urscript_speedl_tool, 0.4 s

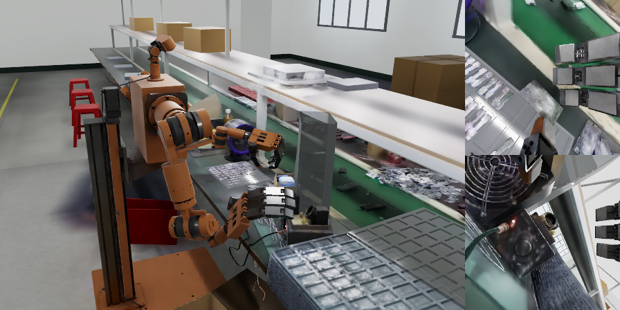R 158 717 1378, 88 33 34, -37 2 93, 114, tips -129 -30 147, -226 -162 111, -205 -195 107, -177 -221 95. L 173 810 2057, -18 94 28, 88 3 48, 32, tips -134 60 128, -136 108 124, -101 124 123, -78 149 112. Camera 860, 0 34 94, 100 0 0

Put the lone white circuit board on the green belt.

speedl(in_tool([0.000, 0.000, 0.000, 0.00, 0.00, 0.00]), a=5) # right
rq_move(0) # right
set_thumb([0.000, 0.000, 0.000]) # right
set_index([0.000, 0.000, 0.000]) # right
set_middle([0.000, 0.000, 0.000]) # right
set_ring([0.000, 0.000, 0.000]) # right
speedl(in_tool([0.064, 0.264, 0.024, 0.45, -0.13, -1.06]), a=5) # left
rq_move(191) # left
set_thumb([0.000, 0.000, 0.000]) # left
set_index([0.000, 0.000, 0.000]) # left
set_middle([0.000, 0.000, 0.000]) # left
set_ring([0.000, 0.000, 0.000]) # left
